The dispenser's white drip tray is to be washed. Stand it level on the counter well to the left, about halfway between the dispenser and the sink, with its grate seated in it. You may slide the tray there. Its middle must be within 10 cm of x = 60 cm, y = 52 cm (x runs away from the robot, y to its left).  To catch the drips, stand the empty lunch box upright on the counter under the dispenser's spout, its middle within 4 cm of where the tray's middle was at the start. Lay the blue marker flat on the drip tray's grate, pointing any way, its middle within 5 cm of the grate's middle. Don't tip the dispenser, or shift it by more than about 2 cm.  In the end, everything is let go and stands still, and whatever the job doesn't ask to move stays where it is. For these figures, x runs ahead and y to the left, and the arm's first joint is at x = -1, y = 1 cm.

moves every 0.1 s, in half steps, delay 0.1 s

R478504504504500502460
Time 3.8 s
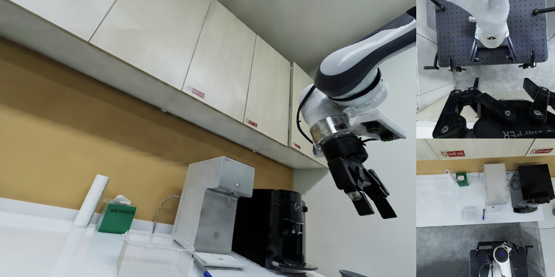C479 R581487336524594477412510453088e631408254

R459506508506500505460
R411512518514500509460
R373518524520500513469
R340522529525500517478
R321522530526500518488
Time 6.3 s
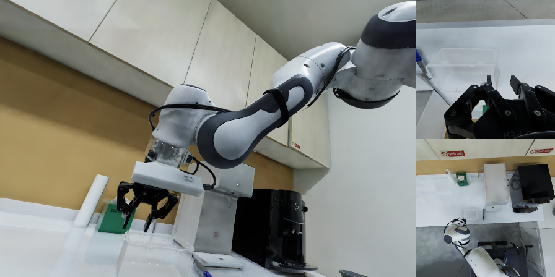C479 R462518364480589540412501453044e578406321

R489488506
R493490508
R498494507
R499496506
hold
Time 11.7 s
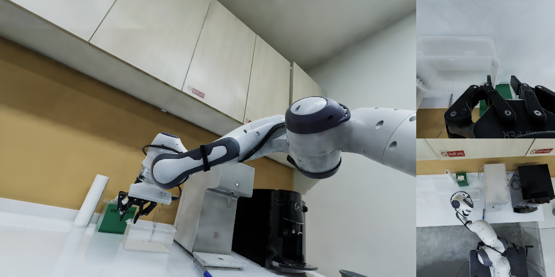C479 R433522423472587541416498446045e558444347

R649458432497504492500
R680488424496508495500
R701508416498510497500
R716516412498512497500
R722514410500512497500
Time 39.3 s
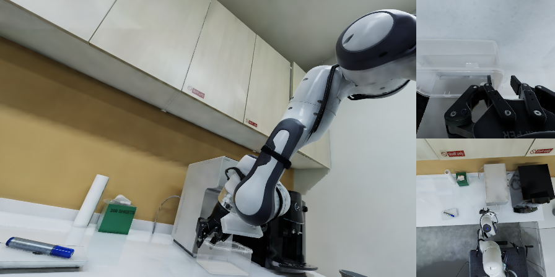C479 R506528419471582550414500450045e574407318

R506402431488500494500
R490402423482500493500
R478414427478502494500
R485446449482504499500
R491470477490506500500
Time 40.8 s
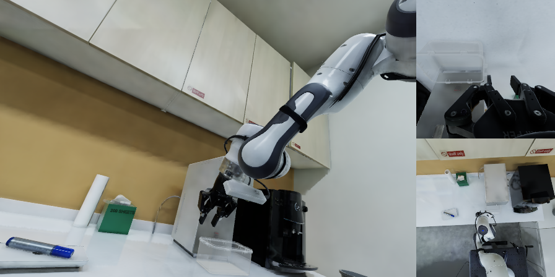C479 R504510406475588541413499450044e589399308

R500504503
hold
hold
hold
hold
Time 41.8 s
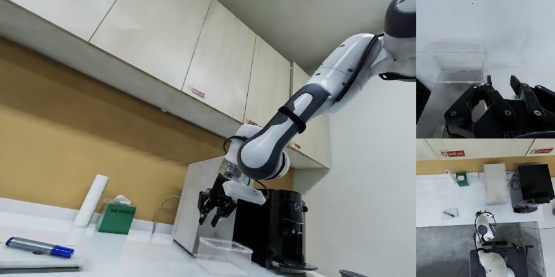C479 R504511407476588542413500450044e588399308

hold
hold
hold
hold
hold
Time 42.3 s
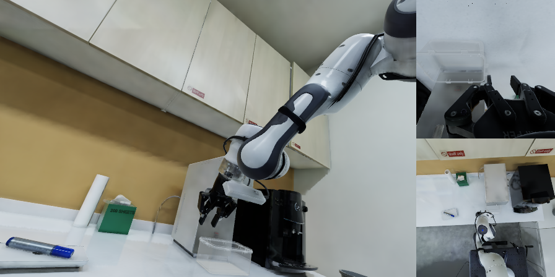C479 R504511407476588542413500450044e588399308

hold
hold
hold
hold
hold
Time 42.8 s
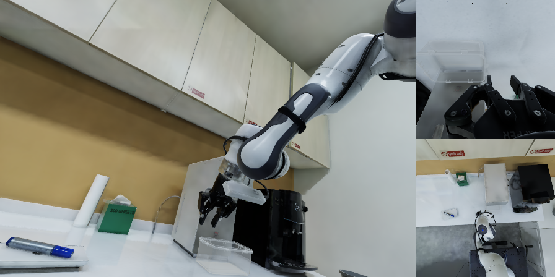C479 R504511407476588542413500450044e588399308

done
